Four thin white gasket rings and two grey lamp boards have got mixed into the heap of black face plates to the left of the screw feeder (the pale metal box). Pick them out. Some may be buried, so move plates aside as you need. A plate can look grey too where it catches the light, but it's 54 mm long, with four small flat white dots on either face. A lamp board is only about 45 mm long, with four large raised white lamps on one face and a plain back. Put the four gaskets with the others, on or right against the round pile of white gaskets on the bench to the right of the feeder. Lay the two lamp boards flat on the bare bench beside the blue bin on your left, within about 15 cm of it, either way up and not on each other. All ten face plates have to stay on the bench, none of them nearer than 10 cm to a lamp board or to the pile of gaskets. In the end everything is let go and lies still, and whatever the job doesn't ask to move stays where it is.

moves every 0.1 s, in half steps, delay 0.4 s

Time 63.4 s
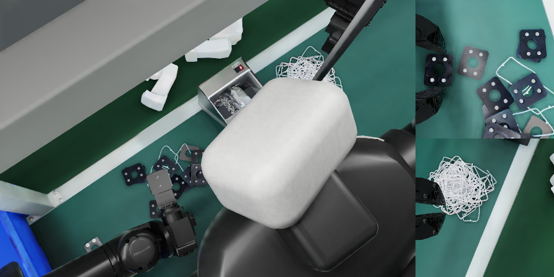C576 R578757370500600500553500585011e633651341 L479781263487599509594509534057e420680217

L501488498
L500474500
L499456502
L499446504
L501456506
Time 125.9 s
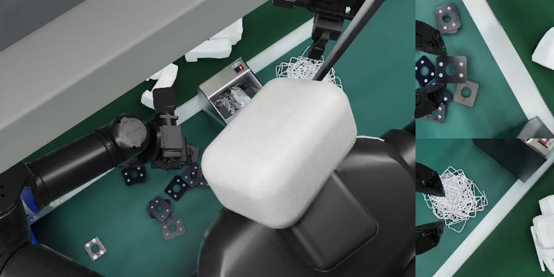C576 R567750367500600500523500597040e627653346 L480774300497600499600503509044e425665259

L496516495
L500508500500500500514
L500504500500500500508
L499502497500500500505
hold
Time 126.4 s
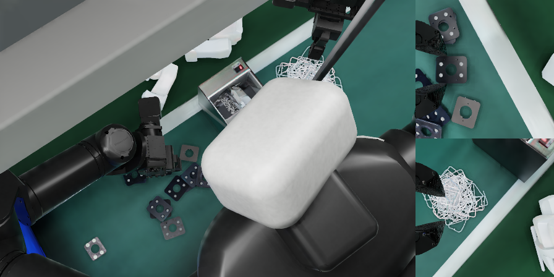C576 R567750367500600500523500597040e627653346 L473781298500600500600500510044e423666254

hold
hold
L501488498
L501474498
L499456502
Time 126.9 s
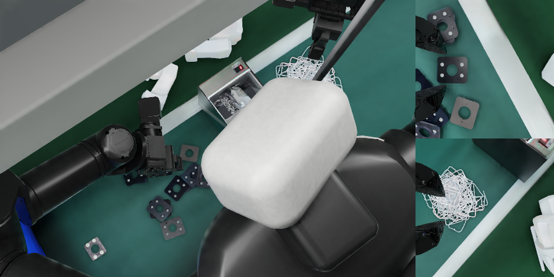C576 R567750367500600500523500597040e627653346 L473781298500600500600500510051e423666254

L499446504
L498454506
L498468506
L499484502
L501492503
hold
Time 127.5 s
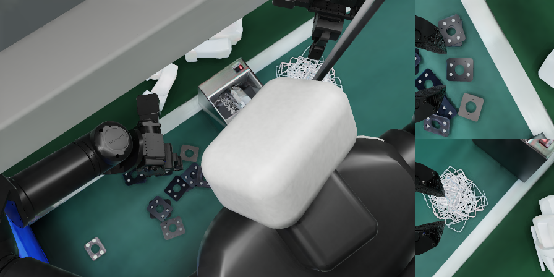C576 R567750367500600500523500597040e627653346 L473773297500600500600500510051e421663252

hold
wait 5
L514506515500510500470
L531510529500520500470
L537512538500522500478
L532512534500518500492
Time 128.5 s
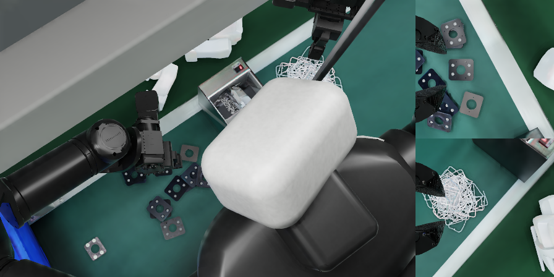C576 R567750367500600500523500597040e627653346 L473770298500600500600500510051e421661253

L526512530500516500500
L520510524500514500500
L516508519500510500500
L509504511
L508504510500504500500
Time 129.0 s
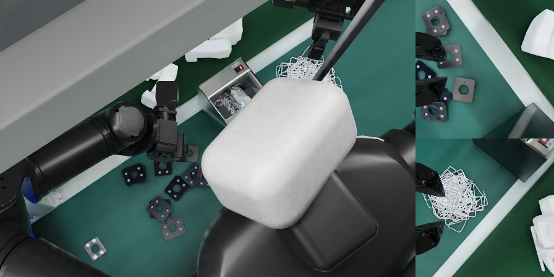C576 R567750367500600500523500597040e627653346 L480772304500600500600500494022e426662262

L508506510500504500500
L510506510502504501500
L509504508500504500500
L507504507500504500500
L506504509500504500500
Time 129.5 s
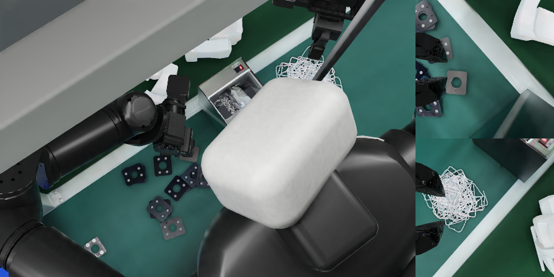C576 R567750367500600500523500597040e627653346 L483773307500600500599500487022e430662268

L506504509500504500500
L503504507
hold
hold
hold
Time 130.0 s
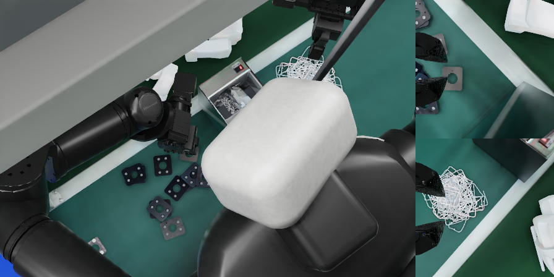C576 R567750367500600500523500597040e627653346 L485774309500600500599500483022e432663270

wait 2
L500514500
L500526500
L501530496
L499528497
L499520497
L499512497
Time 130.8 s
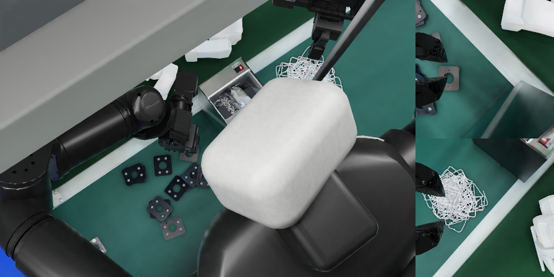C576 R567750367500600500523500597040e627653346 L486776310500600500598500482022e434663271

L498506499
hold
L498502499500500500478
L499502497500500500478
L499502497500500500486
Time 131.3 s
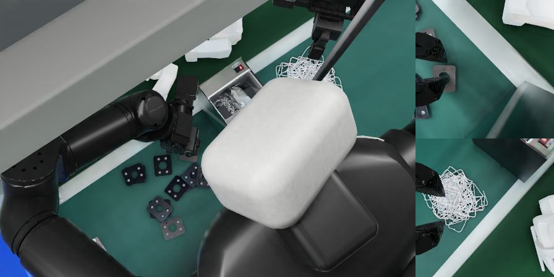C576 R567750367500600500523500597040e627653346 L486781310500600500598500482022e435666271

L498500499500500500492
L498500499500500500492
L499500497500500500492
L499482497
L498462499
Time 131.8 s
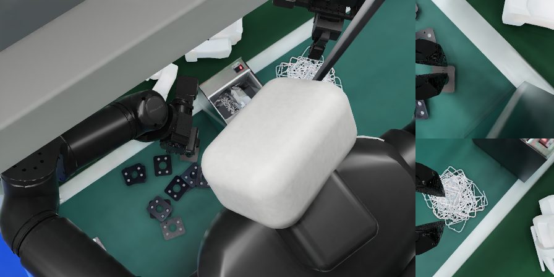C576 R567750367500600500523500597040e627653346 L486781310500600500598500482009e435666271

L499454504
L502456508
L501474506e495496494
L501490506e498506496
L503498502
L502498504
L499498504
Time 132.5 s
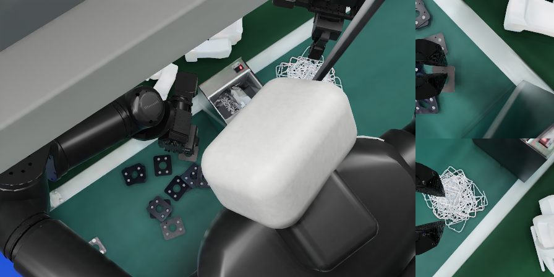C576 R567750367500600500523500597040e627653346 L486773309500600500598500482009e433662270

L499498504
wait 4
L488500482500504500492
L477502463500508500492
L468504444499510502492
L464504436499512502492
L463502434500512500492
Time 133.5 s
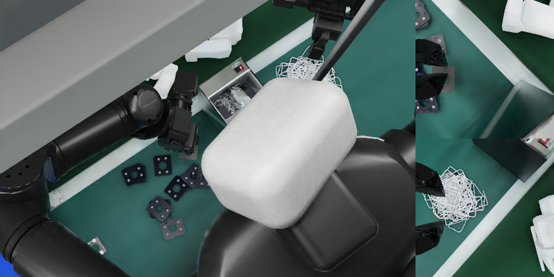C576 R567750367500600500523500597040e627653346 L485772309500600500598500482009e432663269

L462502435500512500492
L463504434498512499492
L463504434498512499491
L477502455497508501492
L478500454497508501492
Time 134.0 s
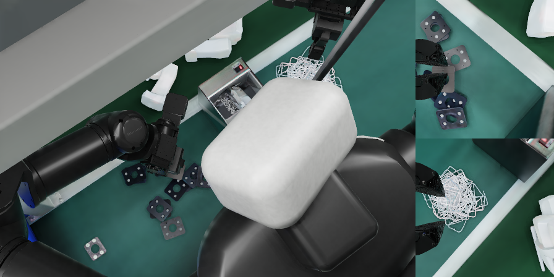C576 R567750367500600500523500597040e627653346 L476773297499600501596502472009e424661259

L471500446500512500492
L463504431500512500492
L477502455500506500492
L478500454498506499492
L470502448500512500492
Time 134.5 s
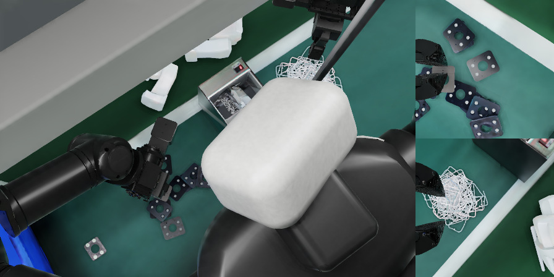C576 R567750367500600500523500597040e627653346 L468774284498600501593502463009e418660248

L464504432497512501492
L481500453498506499492
L480500455498506499492
L470502445500510500492
L464504432498512499492
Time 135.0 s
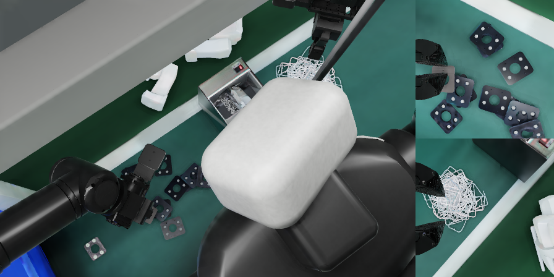C576 R567750367500600500523500597040e627653346 L459775271497600502589503454009e414658234

L481500453498506499492
L481500453498506499492
L471502446500512500492
L468502430498510499491
L486500454
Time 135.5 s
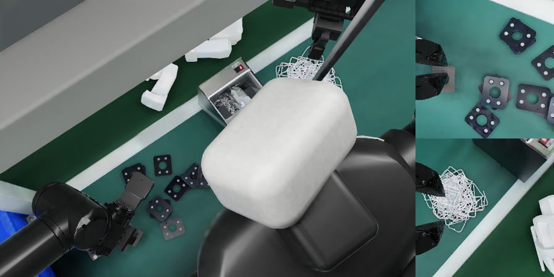C576 R567750367500600500523500597040e627653346 L451775259497600502585503447009e413655218

L484500453498504499492
L471502446500512500492
L476504435498508499492
L492514451499504497492
L497526466
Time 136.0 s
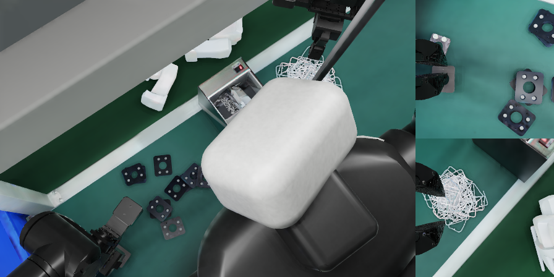C576 R567750367500600500523500597040e627653346 L443776247497600503580504440009e415654201

L499522480
L502516487
L505508496498502499514
L504504498498502499508
L504502498498500499505
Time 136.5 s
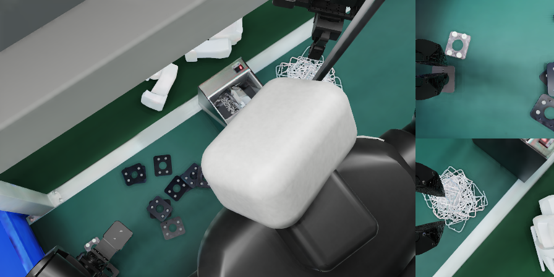C576 R567750367500600500523500597040e627653346 L437779237497600504576505435009e422655184

L504500498
hold
hold
L504480501
L504460501
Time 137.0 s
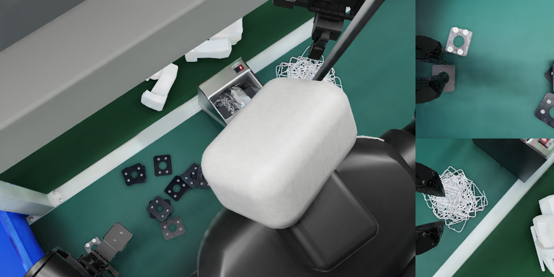C576 R567750367500600500523500597040e627653346 L437780237497600503576504435016e422655185

L525440520503498499524
L547430534503498499524
L554430549504502501517
L549434553503504502506
L531448543502504504500
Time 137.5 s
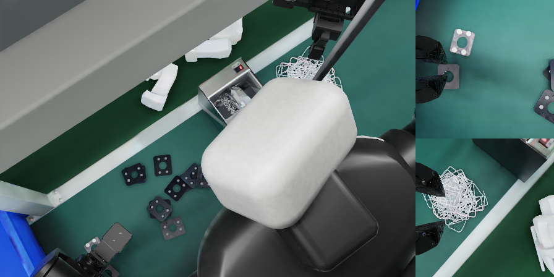C576 R567750367500600500523500597040e627653346 L438775236497600501576503435019e423655182

L518458537502504504500e473474564
L505480521
L497496508
hold
hold
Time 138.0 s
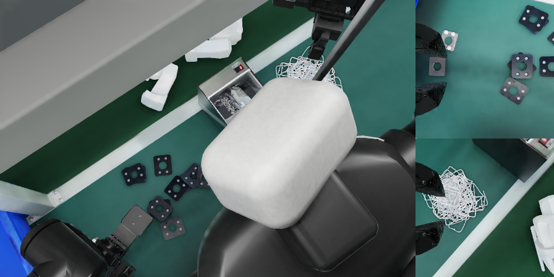C576 R567750367500600500523500597040e627653346 L451761244498600502577503436039e417650194

hold
hold
hold
hold
hold
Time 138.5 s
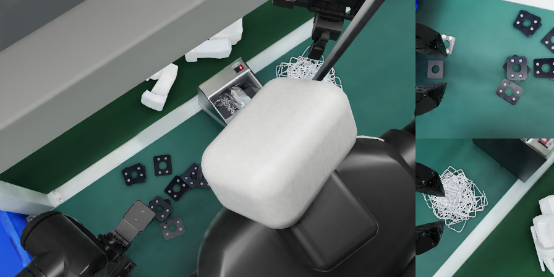C576 R567750367500600500523500597040e627653346 L451759246497600503576504435039e416649198

hold
hold
hold
hold
hold
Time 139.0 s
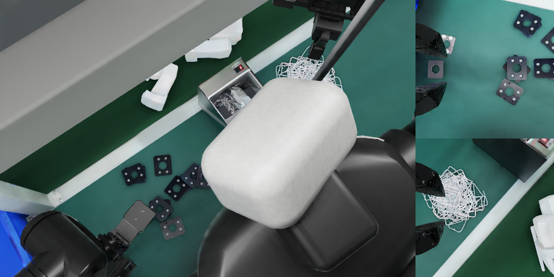C576 R567750367500600500523500597040e627653346 L451759246497600503576504435039e416649198

hold
hold
hold
hold
hold
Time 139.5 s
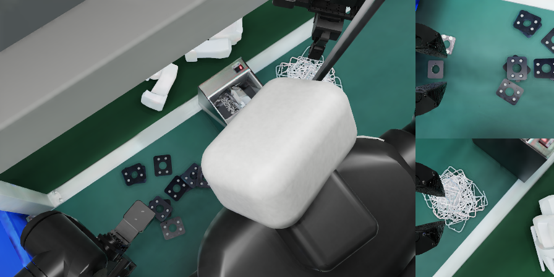C576 R567750367500600500523500597040e627653346 L451759246497600503576504435039e416649198

done
